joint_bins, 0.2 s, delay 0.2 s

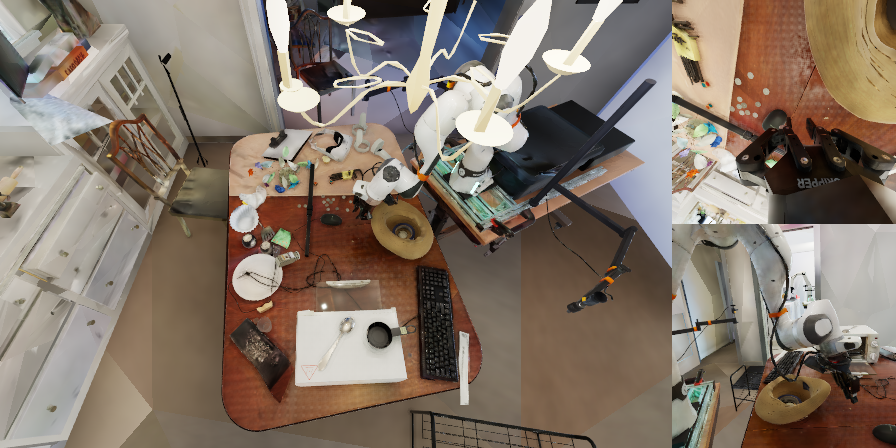R joints 16 30 -22 -131 -28 172 25, 572 -68 115, 22 -26 -94, 0 96 -27, 32. Camera 991 578 1195, -24 -49 -84, -90 43 0

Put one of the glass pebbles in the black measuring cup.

101 132 147 137 152 114 108 91
